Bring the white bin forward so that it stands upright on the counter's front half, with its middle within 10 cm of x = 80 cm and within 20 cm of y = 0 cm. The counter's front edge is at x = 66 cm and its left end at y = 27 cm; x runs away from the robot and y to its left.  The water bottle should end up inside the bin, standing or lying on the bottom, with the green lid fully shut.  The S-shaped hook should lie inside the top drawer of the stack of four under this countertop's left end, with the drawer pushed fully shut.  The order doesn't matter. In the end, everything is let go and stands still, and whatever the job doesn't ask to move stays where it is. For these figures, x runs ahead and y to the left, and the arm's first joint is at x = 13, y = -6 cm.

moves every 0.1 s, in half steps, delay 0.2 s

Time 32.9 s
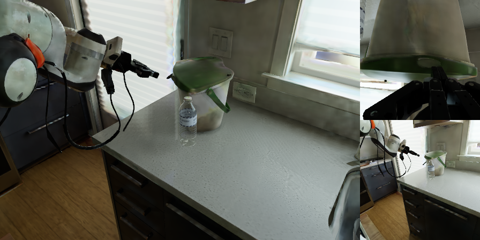C533 R478602487582550530465502594000e413539352

R491516526504500494500
R487516517502498494500
R485518511
R483518509
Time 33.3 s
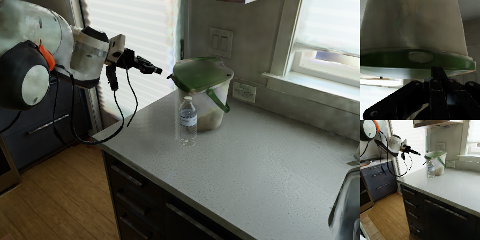C533 R480601491583548529467500594000e415543357

R484520507
R484522507
R486520505
R490516501
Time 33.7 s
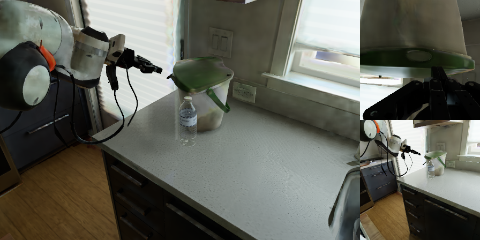C533 R480601492583546530467500594000e414543357

R494508496
R498502494
R500498492
R500498492
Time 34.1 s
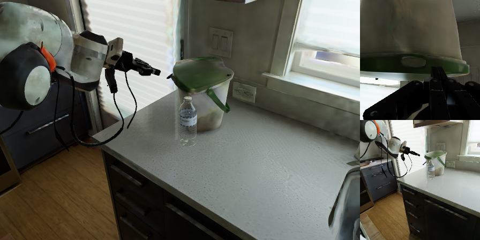C533 R479604494584545530466500594000e414544359

R498498492
R498498494
R498496494
R498496494
R498496496
R500498496
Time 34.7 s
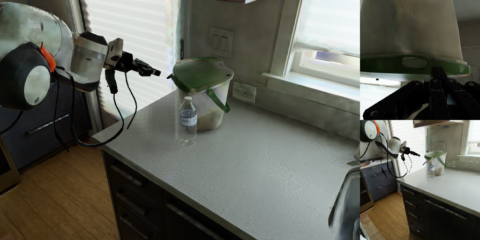C533 R479604493584545530466500594000e414544358

hold
hold
hold
hold
